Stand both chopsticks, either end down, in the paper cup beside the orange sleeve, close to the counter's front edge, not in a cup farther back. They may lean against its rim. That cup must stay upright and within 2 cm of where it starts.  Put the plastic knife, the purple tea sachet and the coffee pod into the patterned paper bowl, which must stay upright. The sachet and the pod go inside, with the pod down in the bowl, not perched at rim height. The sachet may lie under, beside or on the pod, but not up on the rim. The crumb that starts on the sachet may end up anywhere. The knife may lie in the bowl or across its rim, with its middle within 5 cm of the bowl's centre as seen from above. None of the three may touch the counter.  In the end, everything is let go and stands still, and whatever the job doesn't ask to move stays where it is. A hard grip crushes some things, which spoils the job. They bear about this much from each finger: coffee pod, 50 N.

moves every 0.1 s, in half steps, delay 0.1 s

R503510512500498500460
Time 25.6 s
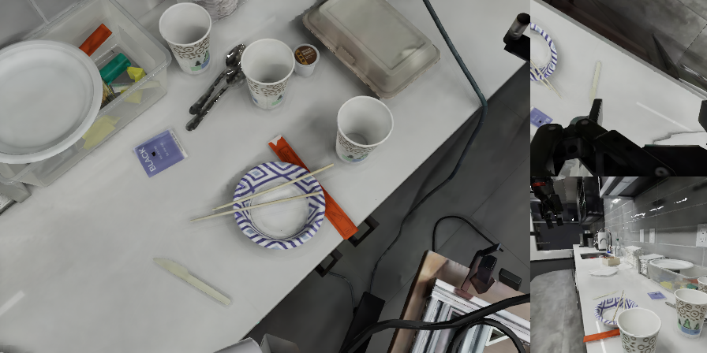C571 R495616233488599511469507405089e616567190

R507520525499494502460
R511534546499490502460
R515546565500486504460
R517552577501482507460
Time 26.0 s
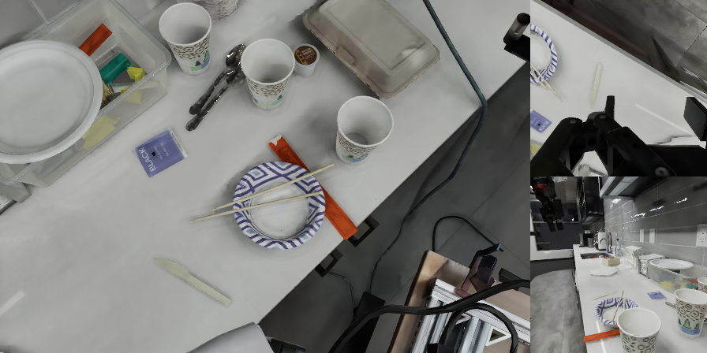C571 R496620237489599510471506405058e617567191

R520556580501482507463
R520556580503480508472
R521554581503480508481
R522554579502480510491
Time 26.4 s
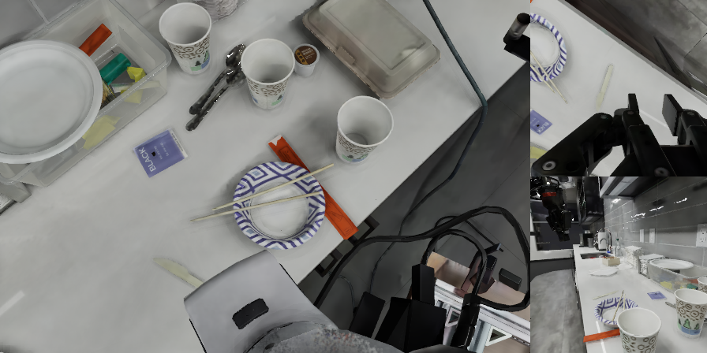C571 R498628248486599507479504402021e618567193

R522554579502480510500
R521554581503482508500
R521554581503482508500
R521554583502482505500
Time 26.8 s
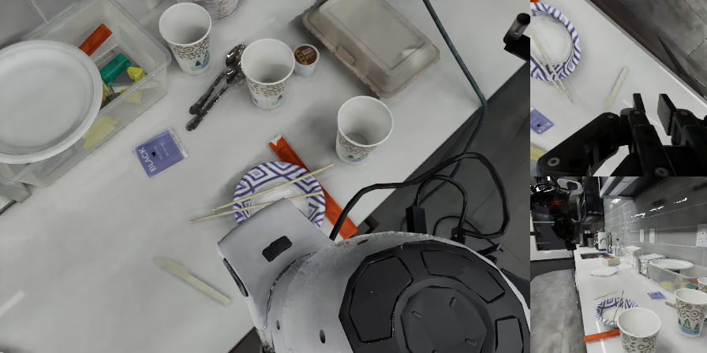C571 R502637258482598505487503401020e618567195

R519556582502480505500
R518558584502480505500
R517558586502480505500
R519560587502482505500
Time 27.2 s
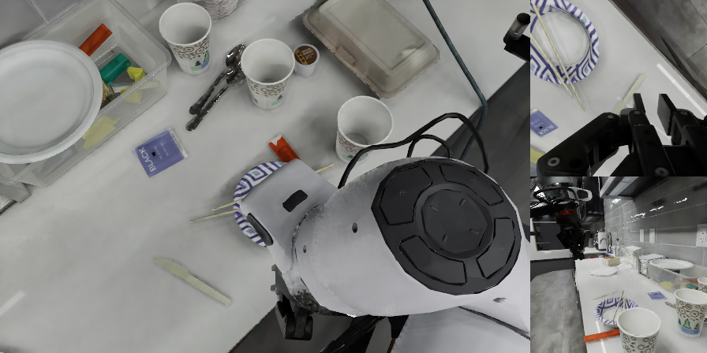C571 R504645269479598503495502400020e616565198

R519558587502482505500
R522560586501482503500
R522558586501480503500
R519558587501480503500
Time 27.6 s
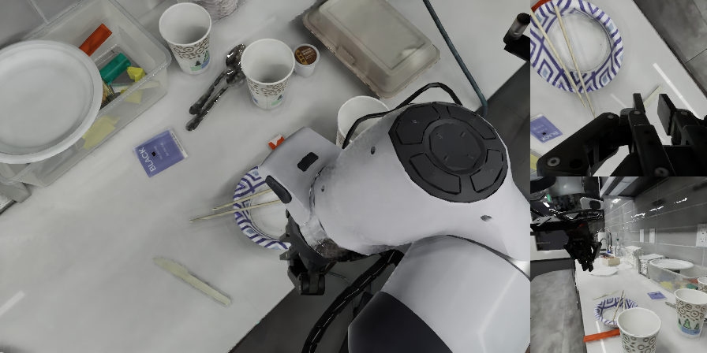C571 R508654279476597499503500400020e612561204

R516554590503480503500
R513554591503480503500
R512550588504482502500
R508536571502486501500
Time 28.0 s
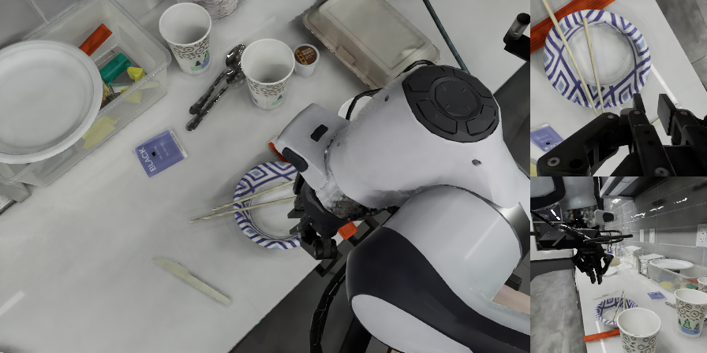C571 R511662289474597497511500401020e607558211

R505530563502488501500
R502524555501488503500
R502522551501488503500
R502520546501490503500
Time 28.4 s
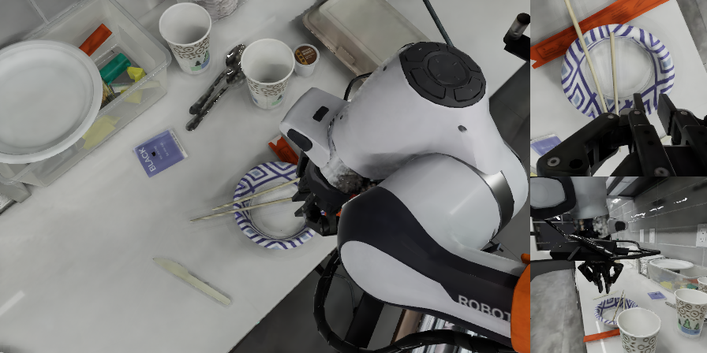C571 R513667296475597495516499401020e602556217

R500514539503492503500
R497512536503494503500
R497510532503494503500
R498510530501494503500
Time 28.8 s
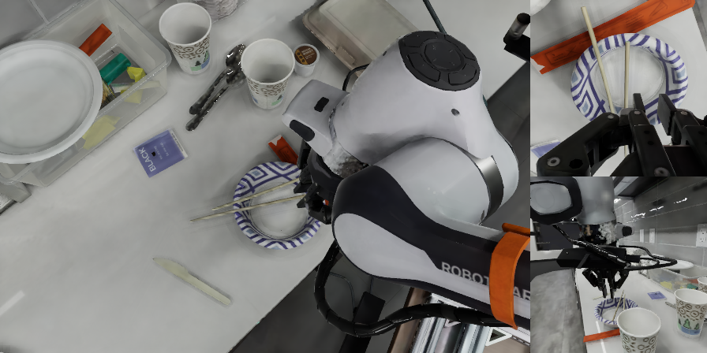C571 R513670300475597494519499402020e599555220

R500508530501494503500
R499508532503494503500
R498506530503496503500
R497502523
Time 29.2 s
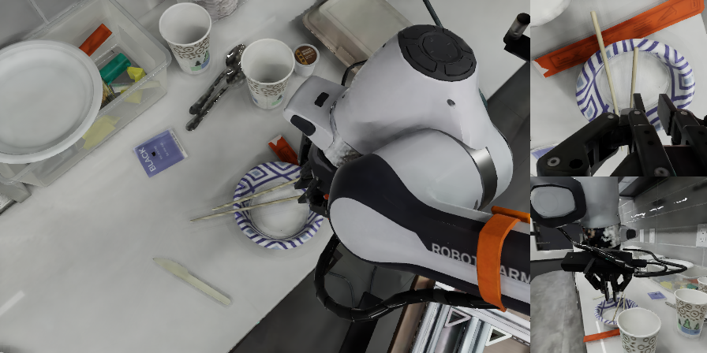C571 R514671302475596493521499402020e597555222

R497500518
R495498515
R495496515
R495496515
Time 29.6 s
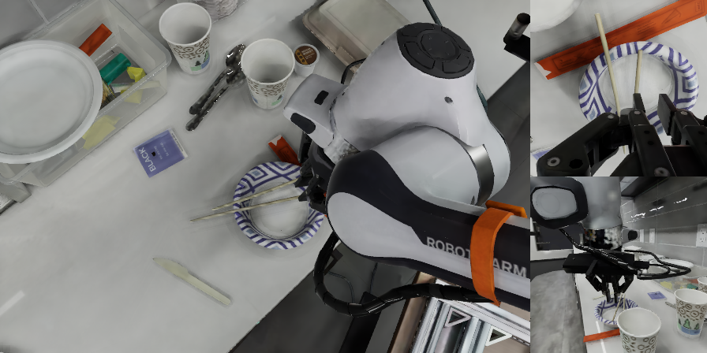C571 R514672303474596494521499402020e596555223

R497498512
R497498507
hold
hold
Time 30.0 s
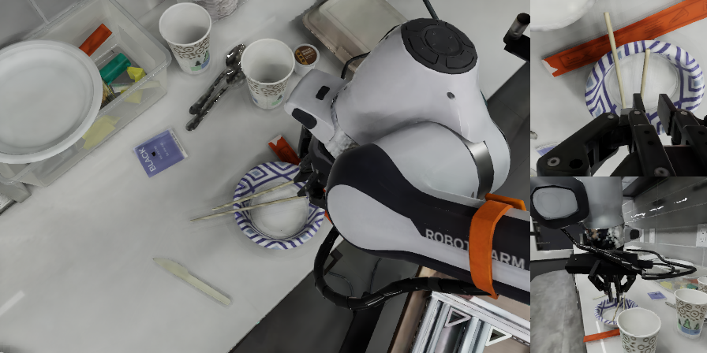C571 R513671304473596494522500402020e595554224

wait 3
R501516498
R501534498
R502556496
R501574492
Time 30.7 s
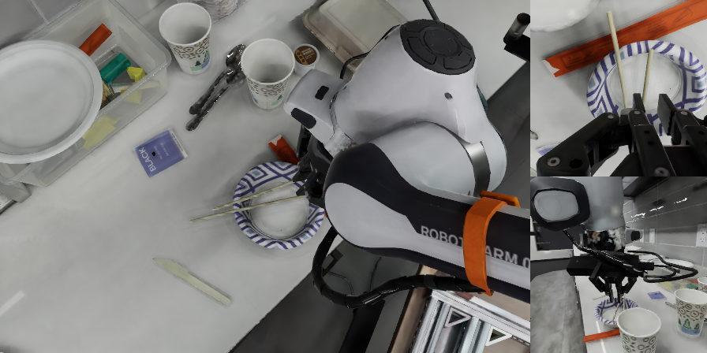C571 R513674305473596494522500402020e593554225

R501574492
R501568492
R502544494
R502526494
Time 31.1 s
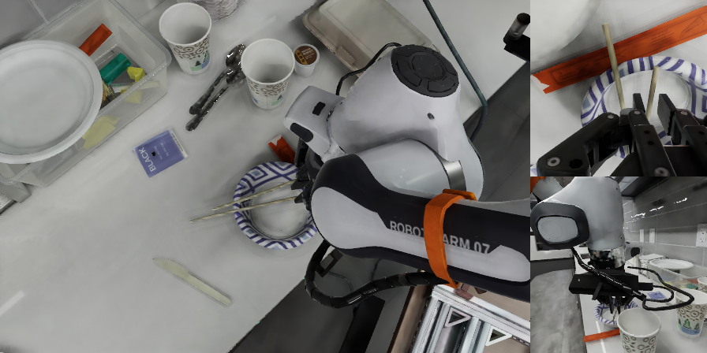C571 R513683304473596494521500402020e588553229

R502512494
R501506494
R501504494
R499502493
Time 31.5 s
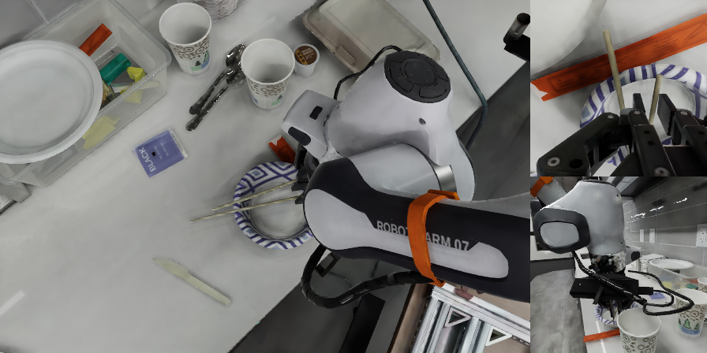C571 R513684305474596495522500402020e585553230

R499502493499500502480
R497502492499500502480
R498500495499500502482
R498500495499500502492
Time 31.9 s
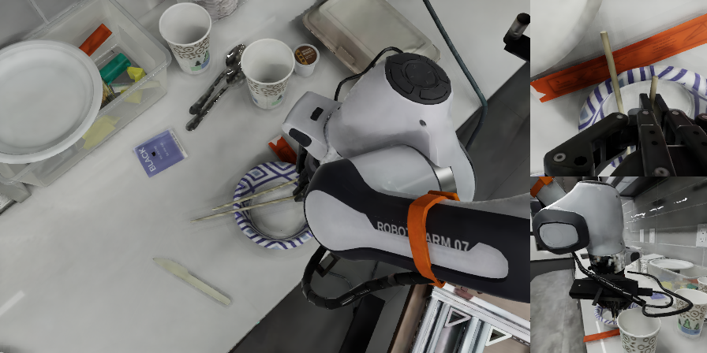C571 R514685304474596495522500402004e585553230

R497498497
R497498497
R497498497
hold
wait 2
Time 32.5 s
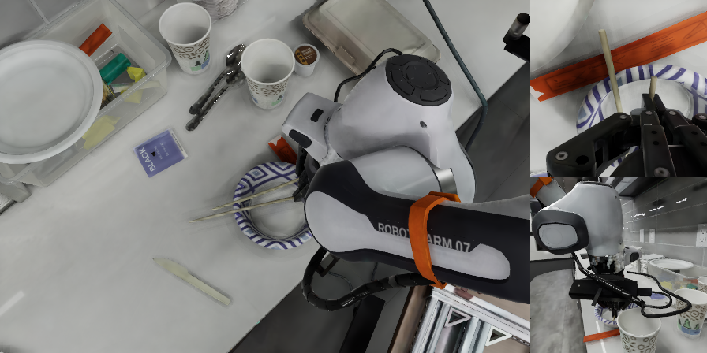C571 R513685304473596494522500402004e586553230

hold
R502492501
R502484501
R502460501
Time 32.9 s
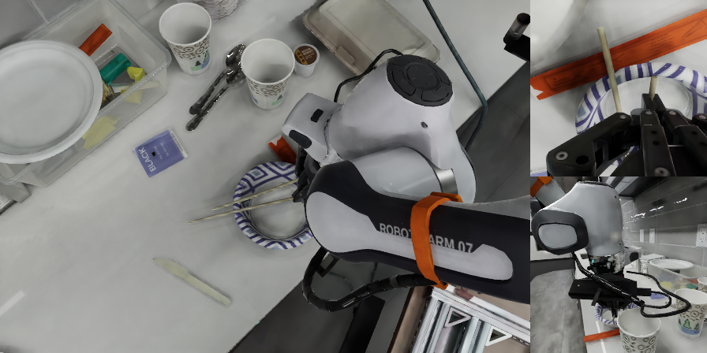C571 R513684304473596494522500402004e587553229

R504438502
R508418501
R510404502
R513424501497504497496
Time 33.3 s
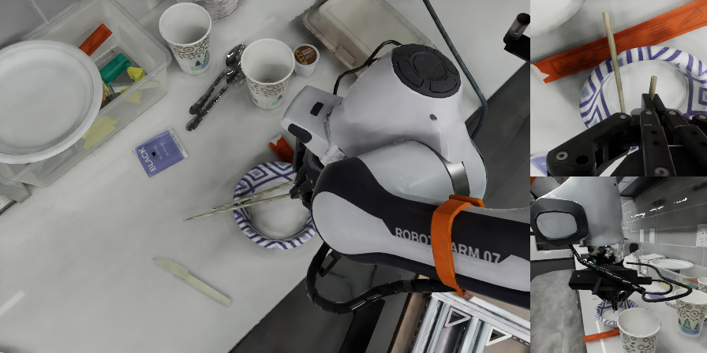C571 R512676304471596494523501403004e592554226

R513450501498504495496
R516476498499504493496
R516492498498504490496
R516498498498504490496
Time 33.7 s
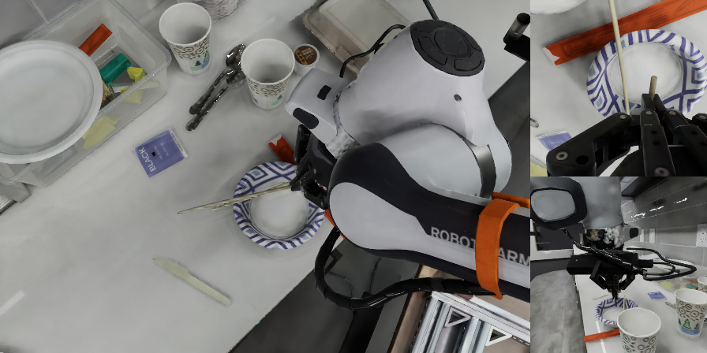C571 R511670304469595495523502403004e597555223

R516498498498504490496
R513498501500504491496
R509496504499502493496
R505498504
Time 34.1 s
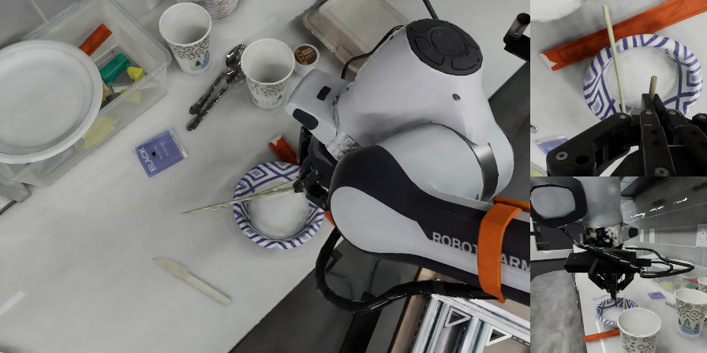C571 R513670303472596494522500402004e597555223

R503500503
R501502503
R501504503
R501504503
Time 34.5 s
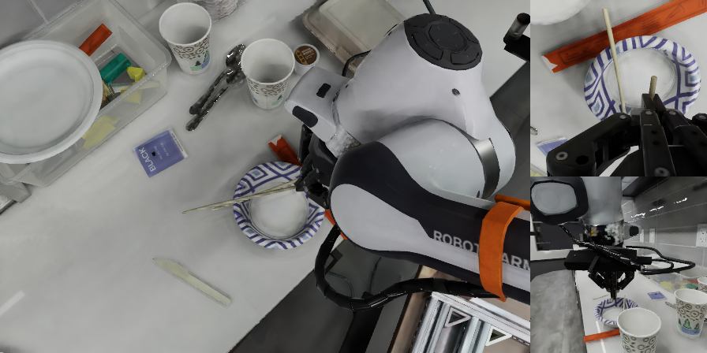C571 R513669303473596494521500402004e597555223

hold
hold
hold
hold
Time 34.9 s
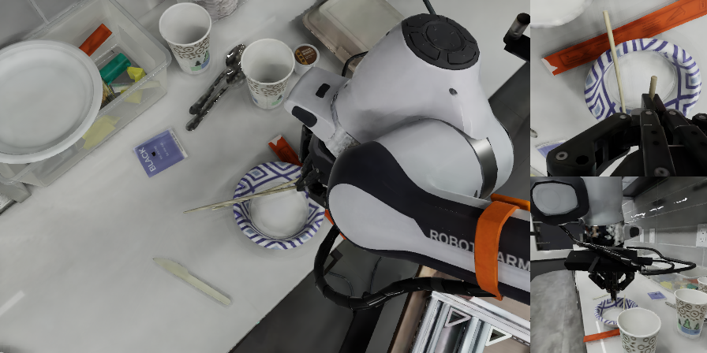C571 R514670304474596494521499402004e596555223

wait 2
R506488507502498496496
R514476513503498488496
R531458524505496478496
R542444534508496471496
R551434539511496465496
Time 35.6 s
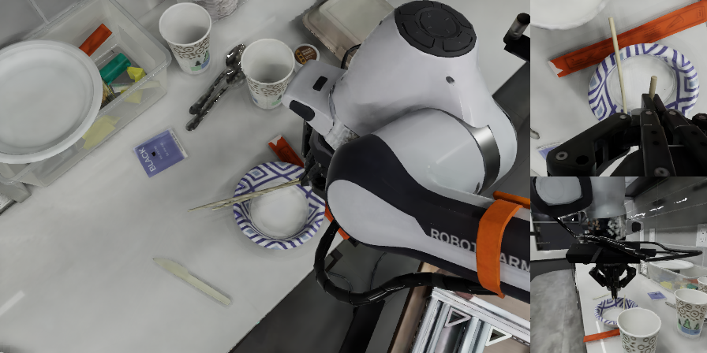C571 R517665306481598495524500403004e595554221

R553432543510496463496
R555432544510496461496
R554432545510496461496
R553432545510496461496
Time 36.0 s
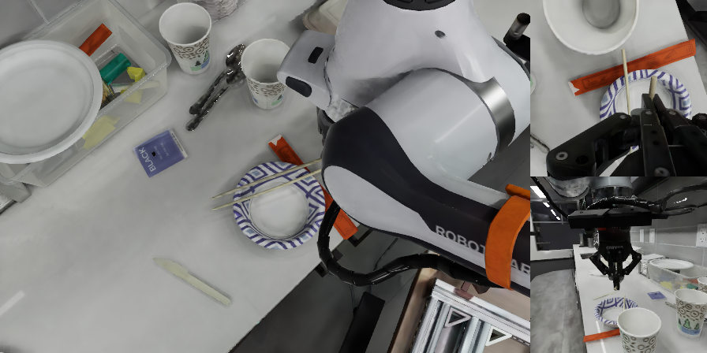C571 R524654312500600500527500404004e593553219

R551432544510496461496
R551432544511496464496
R551432544511496464496
R551430544511496464496
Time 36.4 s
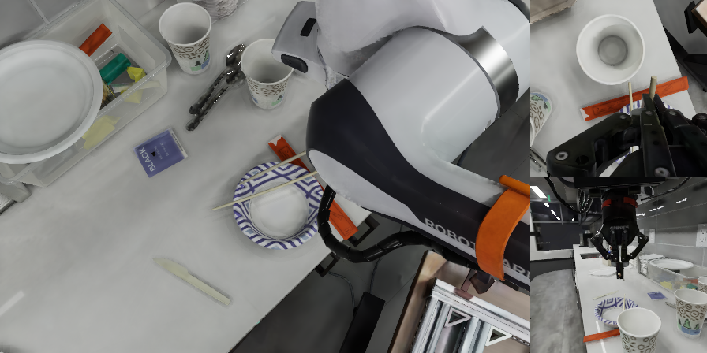C571 R532644318518598506531500405004e589552219

R549428543511496464496
R547428542511496464496
R546430544511494464496
R550432546512494462496
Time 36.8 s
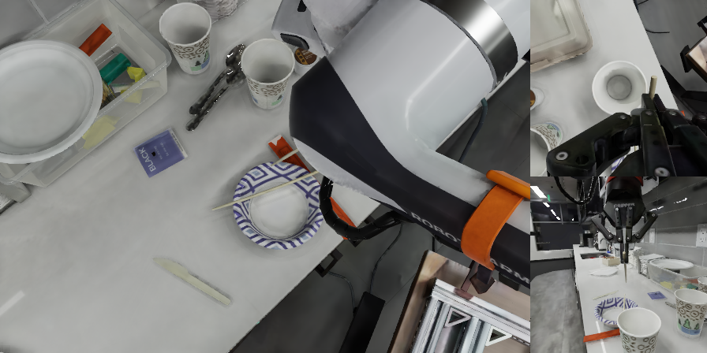C571 R540633324535593513533501406004e585551219

R552434546512492462496
R555436550513492460496
R557438551513490460496
R560444552515490456496
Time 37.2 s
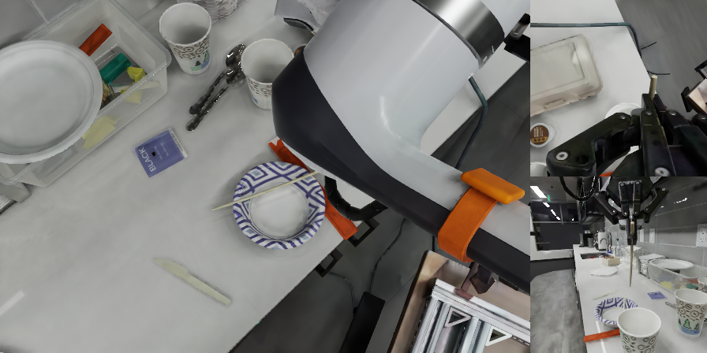C571 R548623331552582521535502406004e581551219

R562448553513488455496
R543488541511490459496
R525526528509492465496
R502564512505494474496
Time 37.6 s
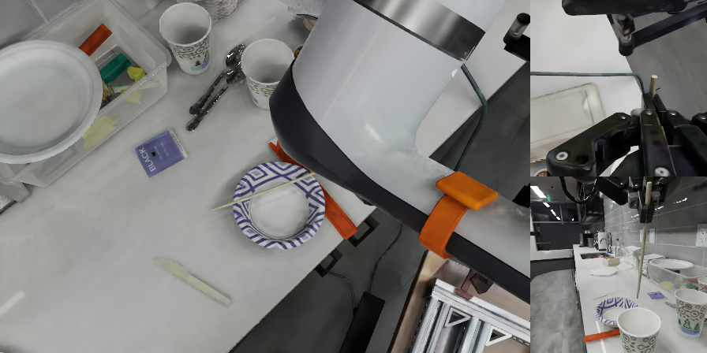C571 R556618337567568530539501408004e577550220

R487588501506496481496
R477598497506496487496
R476596496507496490496
R481574498504498495496
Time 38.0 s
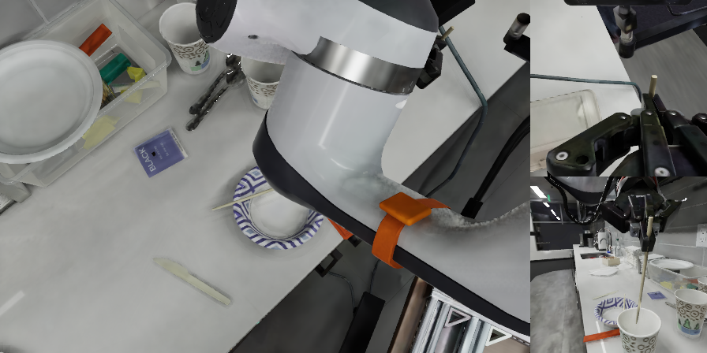C571 R554629336574560531540498408004e571550223

R483566499505498498496
R485556500504498500496
R485554500504496500496
R487550499
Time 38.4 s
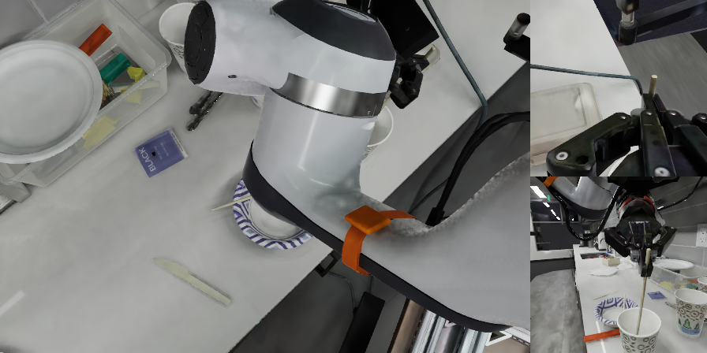C571 R552637336576557531539498408004e565551225

R489542500
R489536500
R491532500504496502496
R489532500
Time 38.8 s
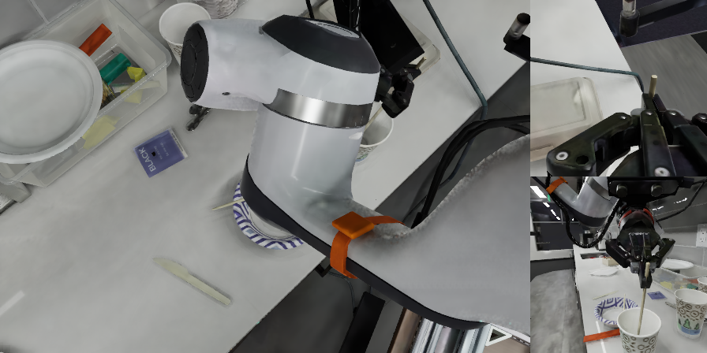C571 R551641335576556532540498408004e563551226

R490534498
R490534498
R492530499
R494524499
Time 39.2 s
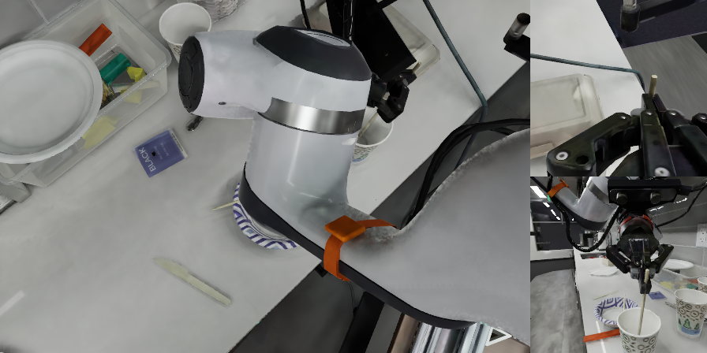C571 R550643335577555532540498408004e561551227

R494520499
R494516499
R496516500
R496512500
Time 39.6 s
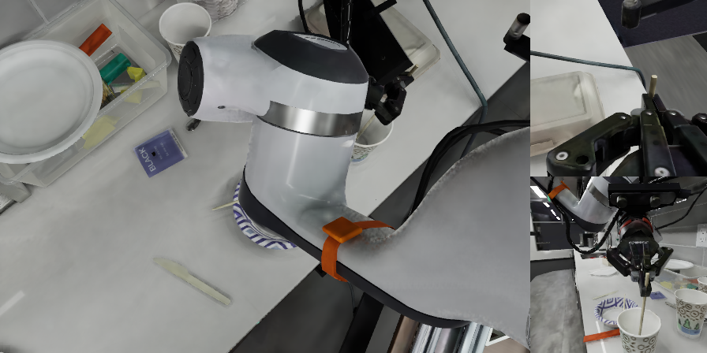C571 R549645335576556533540499409004e561551227

R500508500
hold
hold
hold
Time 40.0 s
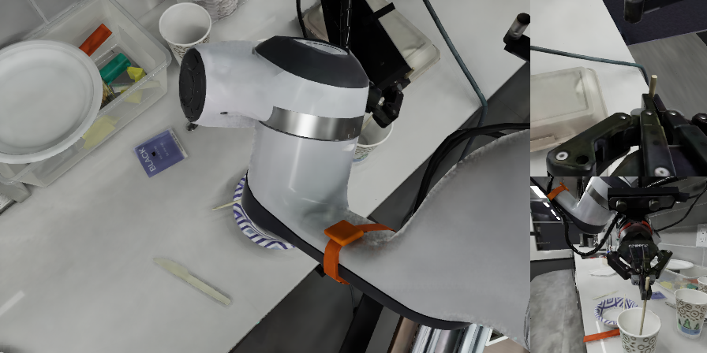C571 R549646335576556534541500409004e561551227

hold
hold
hold
hold
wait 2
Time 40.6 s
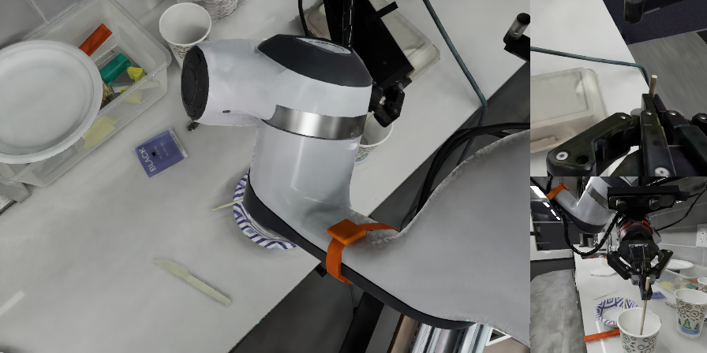C571 R549646335575556534541500409004e561551227

hold
hold
hold
R500500500501500498517
R500500500501500498517
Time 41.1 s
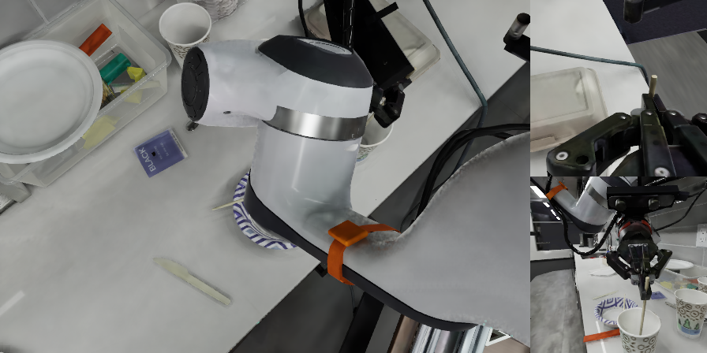C571 R549646335575557534541500409004e561551227

R500500500501500498517
R500500500501502498507
hold
hold
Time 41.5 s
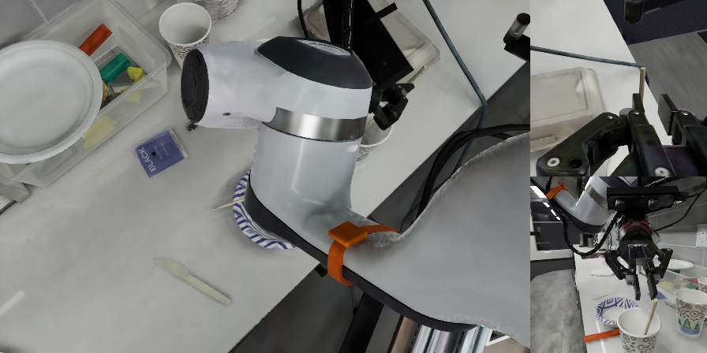C571 R549646335575556534542500409021e561551227

hold
hold
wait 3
R487490494
R474480489
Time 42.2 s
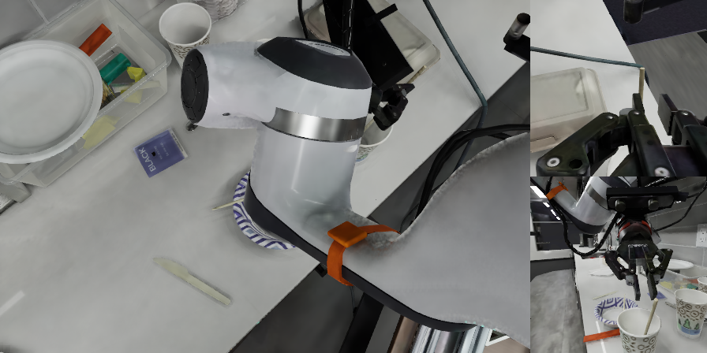C571 R549646335576556534541500409021e561551227

R452468479498500504500
R434460471496502509500
R425472461488502523500
R425484457483502534500
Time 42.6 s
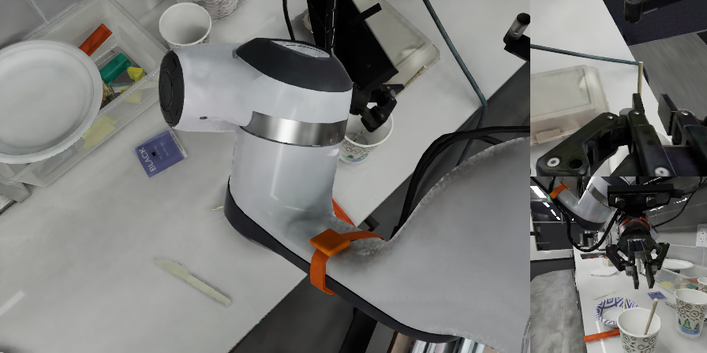C571 R542642332574558534541502409021e561551226

R436500457476500544500
R444510458474500550500
R446522464472496553500
R445530465473496558500
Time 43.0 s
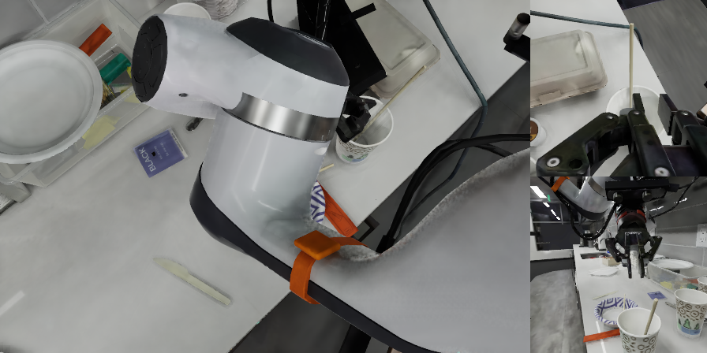C571 R532644326562574525537501407021e564551224

R446540468475496559500
R447546466475496559500
R446552464476494560500
R445554461476494560500
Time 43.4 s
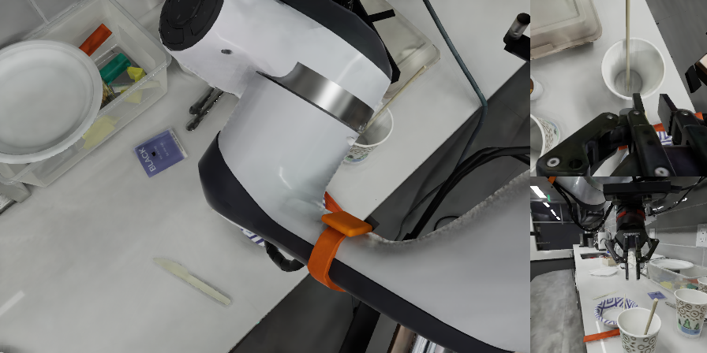C571 R525650322541590515536500407021e569550223

R445554461476494560500
R446556459479494558500
R443556460479494558500
R443554460482494557500
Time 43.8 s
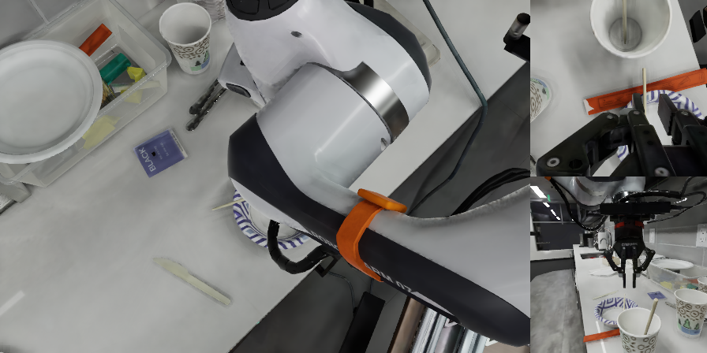C571 R518659317516599504535499406021e573550223

R454538469486494546500
R459532474489494541500
R462528477490494537500
R461526479491494535500
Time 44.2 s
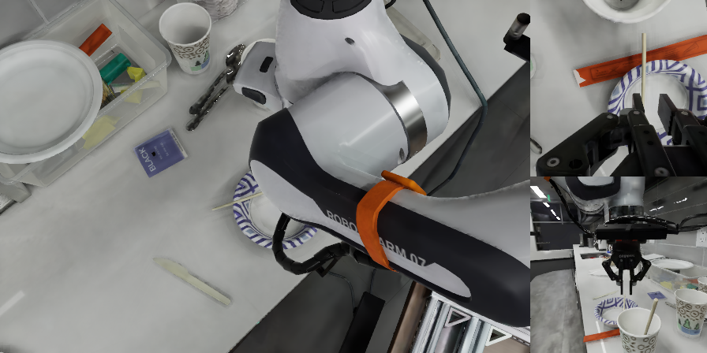C571 R513665313498600497535498406021e575550224

R467524481493496532500
R473516486496496524500
R478514490497496523500
R478512495499494522500
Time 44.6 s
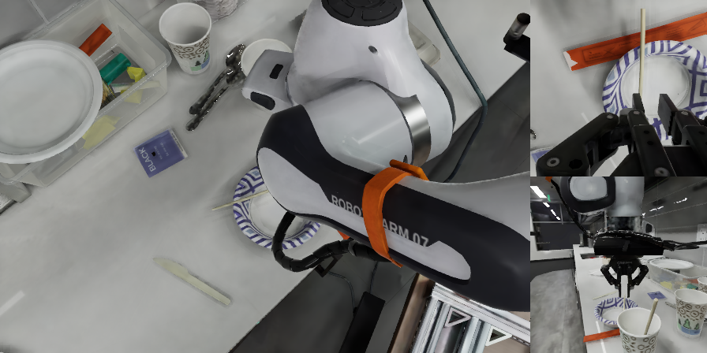C571 R510669310488599493534497406021e575551224

R478512495499494522500
R480512496500496520500
R480514496498496519500
R483510499499496517500
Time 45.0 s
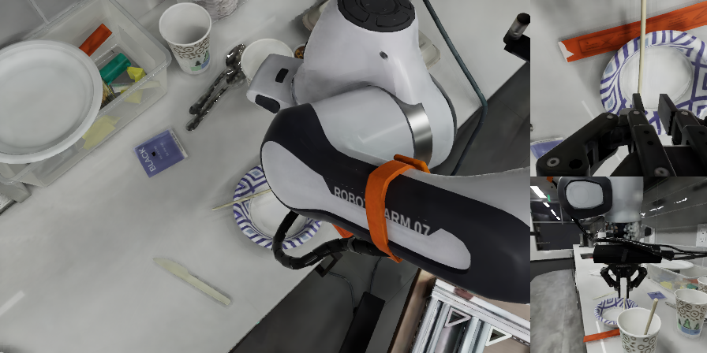C571 R508670309481598490534497406021e576551225

R488506503501496513500
R491504507502496510500
R491502507505496509500
R491502507506494507500
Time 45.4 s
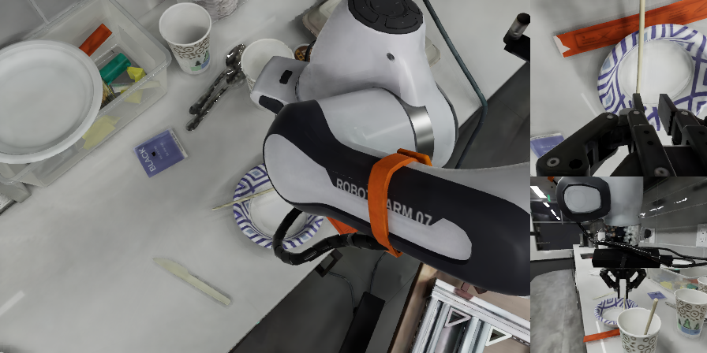C571 R507671308479597489534497406021e576551225

R493502506504494506500
R494502504502496505500
R497502503
hold
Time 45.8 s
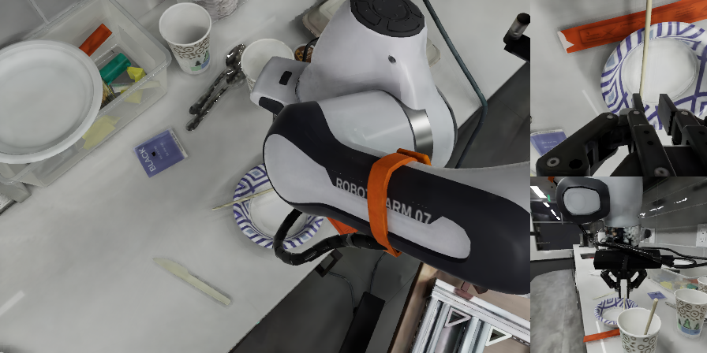C571 R506671309476597490536499407021e576551226

hold
hold
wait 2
R503516499
R503532499
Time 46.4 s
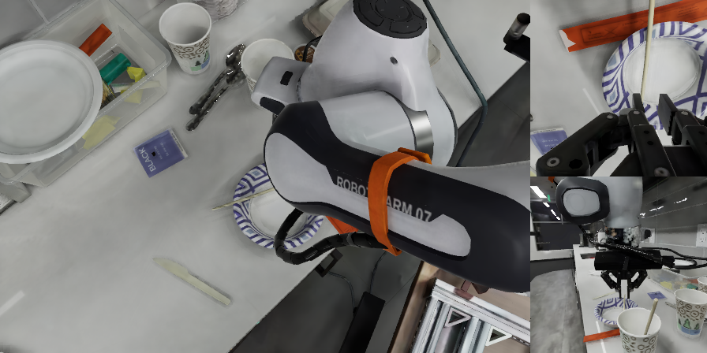C571 R506672309476597490537500407021e575551226

R504556500
R504572500501498498500
R506572502
R505566504
